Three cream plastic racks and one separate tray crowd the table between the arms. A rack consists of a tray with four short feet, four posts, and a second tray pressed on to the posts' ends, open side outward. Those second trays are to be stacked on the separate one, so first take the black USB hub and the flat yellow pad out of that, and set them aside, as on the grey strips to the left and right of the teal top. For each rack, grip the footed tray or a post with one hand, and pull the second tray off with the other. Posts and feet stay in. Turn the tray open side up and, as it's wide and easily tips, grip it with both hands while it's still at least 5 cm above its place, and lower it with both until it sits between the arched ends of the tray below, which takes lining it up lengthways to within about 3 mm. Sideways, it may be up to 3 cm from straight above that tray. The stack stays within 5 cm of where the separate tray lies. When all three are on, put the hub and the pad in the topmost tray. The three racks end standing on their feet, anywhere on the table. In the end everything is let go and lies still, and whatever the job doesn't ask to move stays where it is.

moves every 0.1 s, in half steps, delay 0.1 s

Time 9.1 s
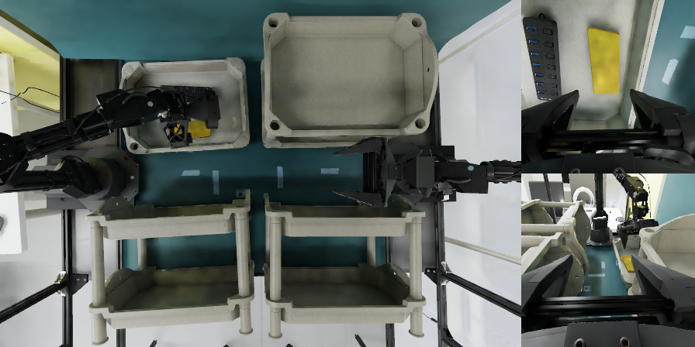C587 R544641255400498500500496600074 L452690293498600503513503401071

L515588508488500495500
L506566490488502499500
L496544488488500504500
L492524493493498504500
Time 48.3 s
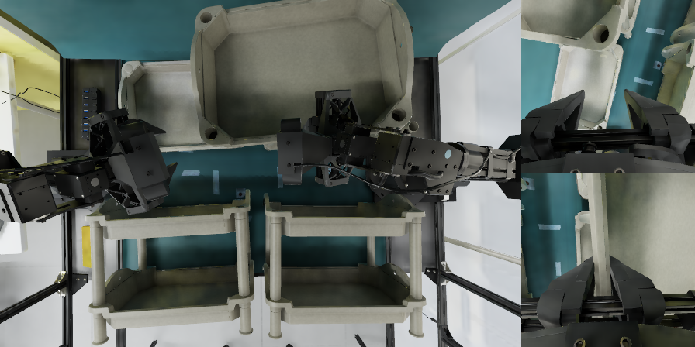C587 R524627274471591529490467594009 L461618267540585534531522408054

R388546484516464487492 L411516533486466503500
R389540485514464493492 L424522535488464504500
R385534487512466501492 L435528536490462507500
R386528489511468508492 L441532539491460509500
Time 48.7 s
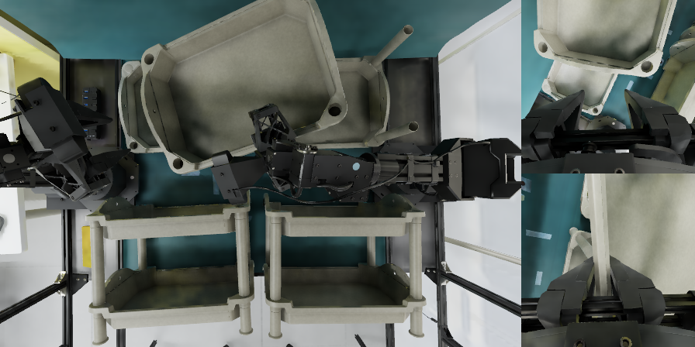C587 R503637272474591531466461586009 L442614272540585534550511414054

R384526488508472516492 L448540543491456509500
R382526489506474520492 L450544546493454508500
R378530486499480525492 L449550553494448510500
R375536488495486530492 L446552557494442510500
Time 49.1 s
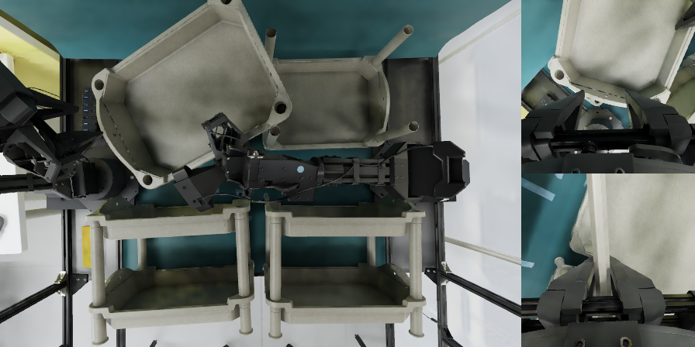C587 R481647271463588529454455577009 L429615278535585540571504430054

R384552490487506531492 L447564563494434510500
R394566492479522533492 L447572568494430510500
R429578510480542526492 L456592572494430510500
R457586525482552518492 L464606575491430509500
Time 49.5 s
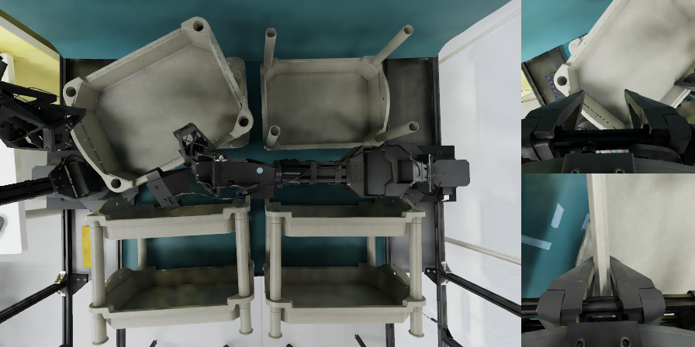C587 R461663269452584525466456583009 L417621288521585549593499463054

R486566555490550512492 L479626567487438509500
R504548577498544510492 L488640560482446509500
R515518569503530505492 L496624536481466515500
R519502549504518503492 L498602517478480518500
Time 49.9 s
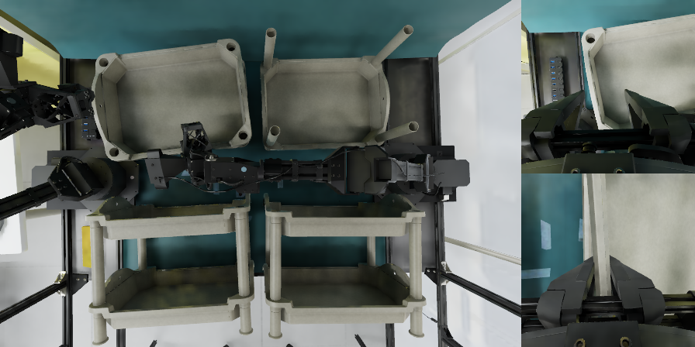C587 R457679276456583534494460591009 L412637297506586550600495498054

R513486520504506503492 L499570507482492518500
R508478503 L501550506486494516500
R505472497 L502538508489496513500
R504466495 L502536508489496513500
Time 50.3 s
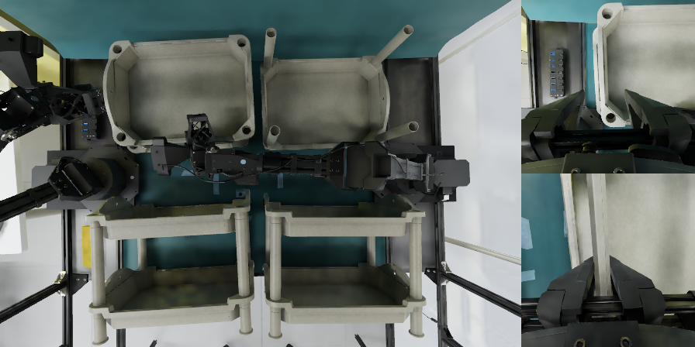C587 R459683282459583537499458591009 L412643298502588547600496503054

R503462496 L502534508489498514500
R504462495 L504536507489498514500
R503464496 L501526506492498511500
R503468496 L499516503495498507500
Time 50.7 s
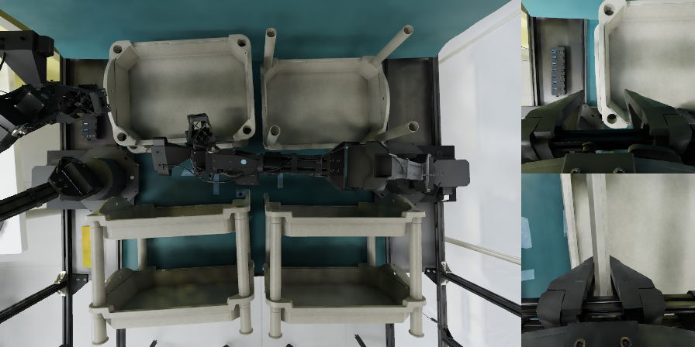C587 R459682282459583538499458591009 L412647299498590544600500504054

R500476496 L498508501
R501488497
R500498496
R499498498
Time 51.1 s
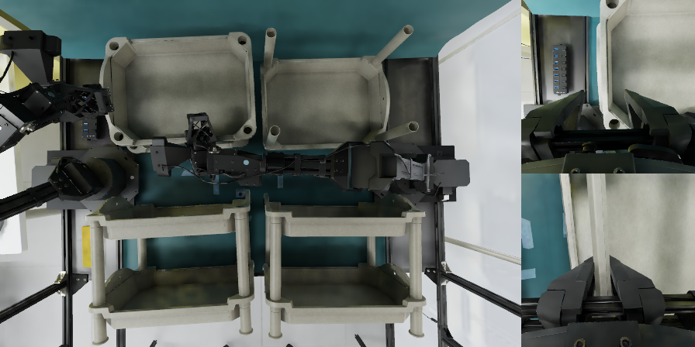C587 R460679281457582538500458591009 L412648299496590542600503505054

hold
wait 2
L499510503
L499520507501500497500
L500534513
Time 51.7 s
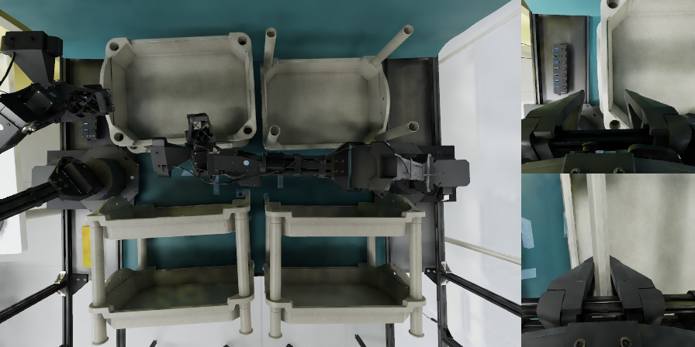C587 R460679281457582538499458591009 L412649299495590542600503505054

L498542519503498496500
L499544521
L499542521
L501538520
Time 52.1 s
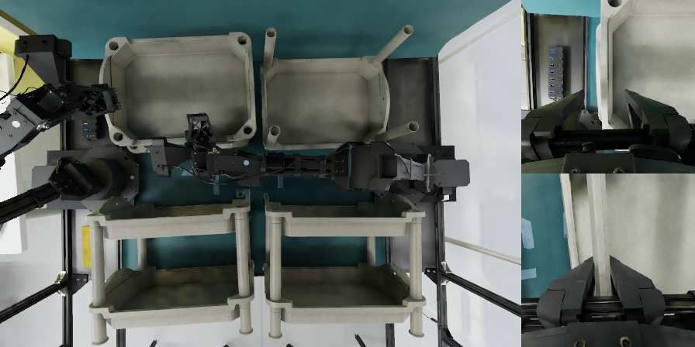C587 R460678281457582538500458591009 L411656302496590543600502506054

L502536517
L501522511501502497490
L501510506501502497490
L501504502500500500494
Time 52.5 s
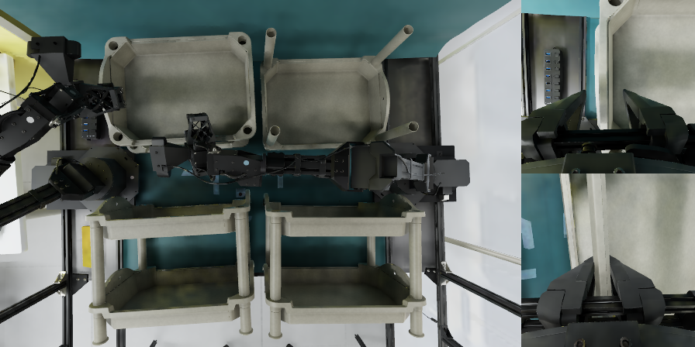C587 R459678281457582538500458591009 L411662305496590543600501506048

R501504502
L503498501500502500460
L503498501501502497460
L503498501501502497471
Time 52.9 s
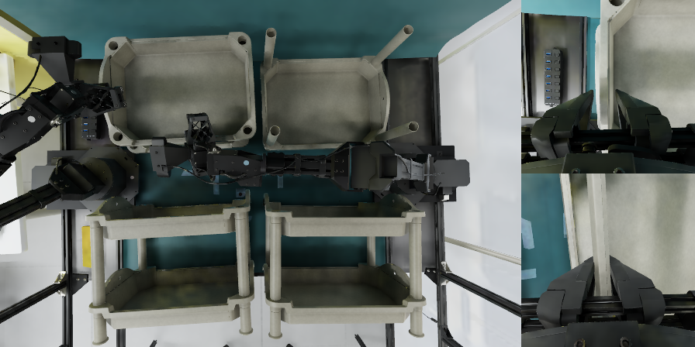C587 R459678281457582538500458591009 L411662305496590543600502506021

L501498502500500500488
L502498499500500500488
L500496500502500499488
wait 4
R496512500498502496492 L494514501500500496490
R491524500499502494492 L487532500499500494490
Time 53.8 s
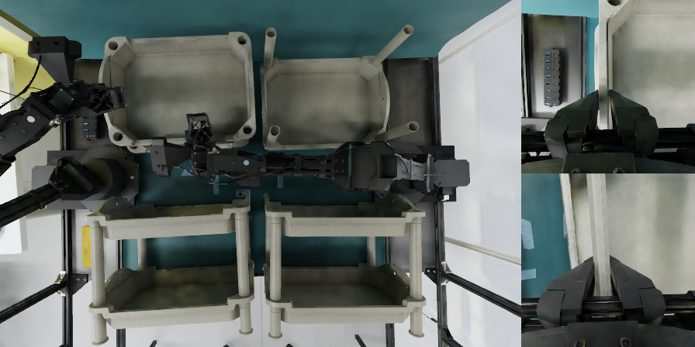C587 R459678281457582538500458591009 L411662305497590543600501506012

R484536499498500492492 L482548500498500492490
R482544500499500489492 L479558499498498492490
R485542501498500492492 L481552498498498492490
R487538500499500494492 L486546498499500494490
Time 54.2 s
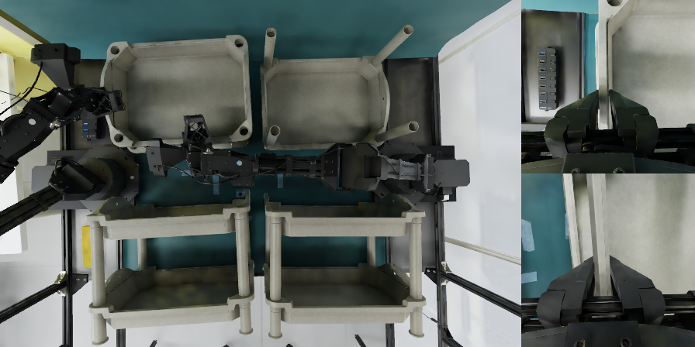C587 R457683281460584537498458591009 L409669305501590544600497505012

R484528499499500498492 L484530499
R481522498499500503492 L483518498
R486520498 L485512497497498504490
R488522499 L490512498497498506490
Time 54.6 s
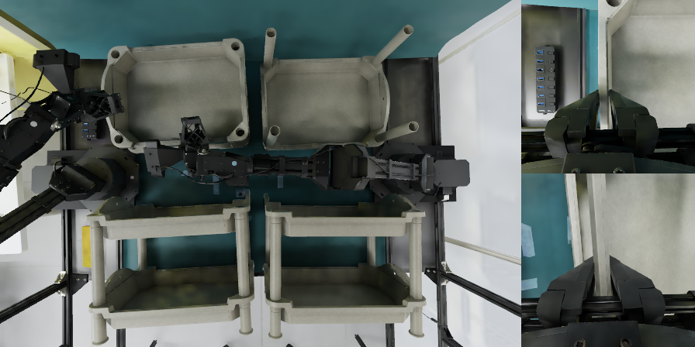C587 R455687281461584537498459591009 L406674305503590544600495505012

R496530500500502504492 L496514497498498510490
R499534498499502507492 L502516499498498510490
R504530498 L504520498497498506490
R505522497496498502492 L504524500496500505490
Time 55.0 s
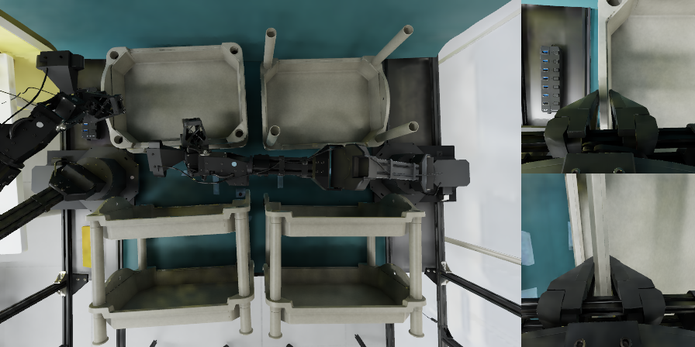C587 R454692281458582537500459591009 L405675305498590543600500506012

R506520499 L504526500
R506522499 L505528502496500500490
R505516497497500499492 L503526501
R506518499 L504526498
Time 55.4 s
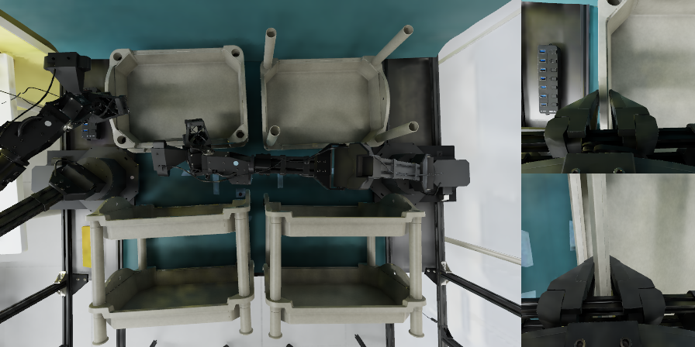C587 R454695282457582537500459591009 L406678306497590543600501505012

R505510497 L500522496494498501490
R504504495 L500518496494498501490
R503500494 L500518496494498501490
R503500494 L499518494492498502490
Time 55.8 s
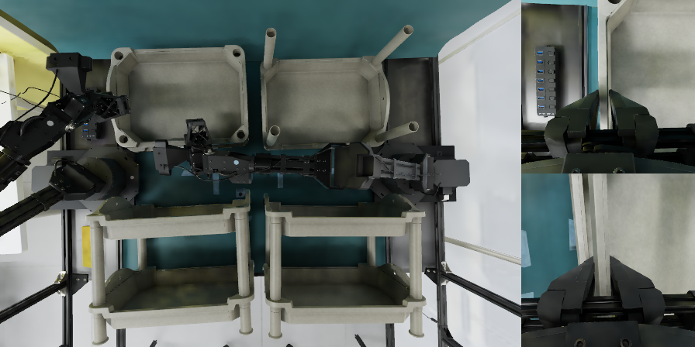C587 R454697282457582537500459591009 L407679306498590543600500505012

R503500494 L499518494494498501490
R503498494 L499518494492498502490
R503498494 L497518495492498502490
R503498494 L497516495494498501490
R501498493 L496518493494498501490
R501498493 L496516493495498503490
R499496494 L495516496495498503490
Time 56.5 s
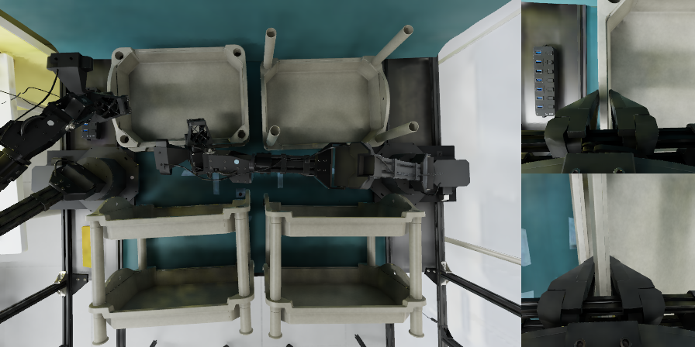C587 R455697282457583536500460592009 L407679306498590543600500505012

R499496494 L495516496495498503490
R499498494 L495516496495498503490
R499498494 L495516496495498503490
R497498495498498501520 L495516494493498504521
R499498494498498501520 L495516496495498503521
R499498498500498500515 L495514496495498503515
R501504511 L496504497
R501506520
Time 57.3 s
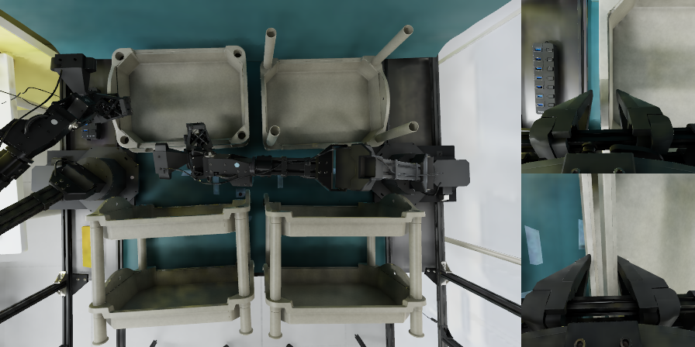C587 R454696279456583534500462593028 L407681305497591541600501505031

R503506519
R501506515
R501500511502502499517 L500494500500500500510
R501492506502502499517 L500486500500500500510
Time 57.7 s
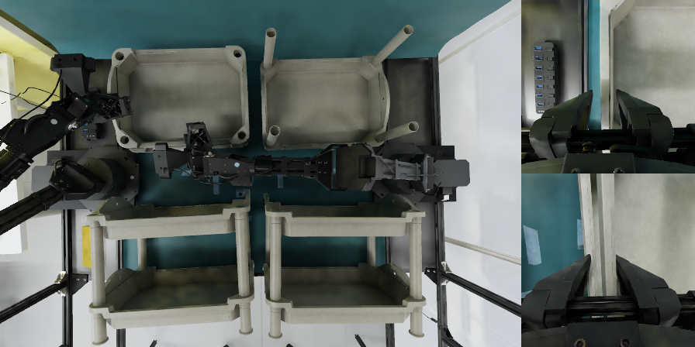C587 R454696279456583534500462592031 L406681305496591540600501506034

R505472493501502497523 L499466498498500501514
R507450478501500497515 L499444498498500501509
R513424469493504499508 L503420492496502502505
R515402456488506502500 L504406487495506503500
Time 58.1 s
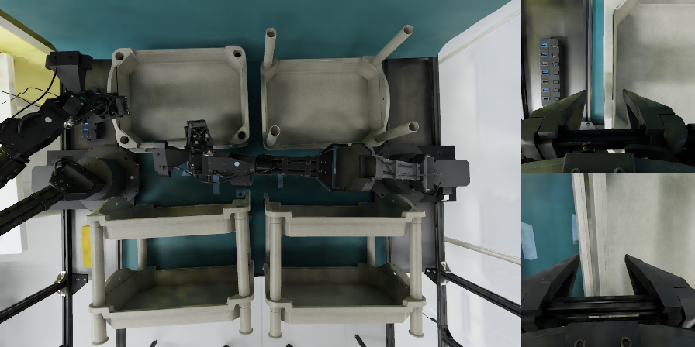C587 R456694280459584536500461592057 L405678304495593537600503506049

R524374442471508508500 L543400478489520497500
R534356435458512515500 L580396472485532488500
R549348430450514517500 L616408463479542481500
R560352429449512515500 L632422454475548477500
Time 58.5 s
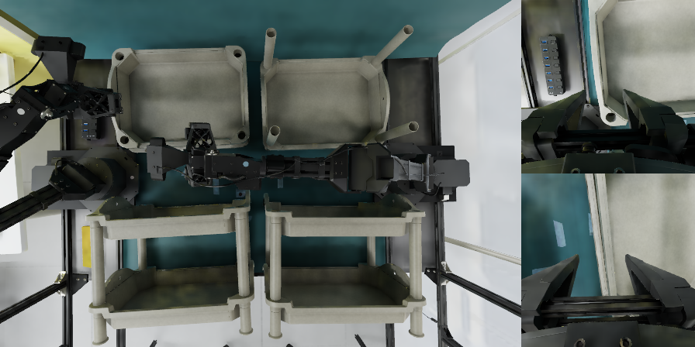C587 R461672271458588523508479597058 L413661299500596529600501495050

R574372426454506510500 L646434447472552476500
R581384422456502507500 L653440443469554475500
R586398413463498506500 L655446438470554477500
R590408408466494504500 L654448436472552476500
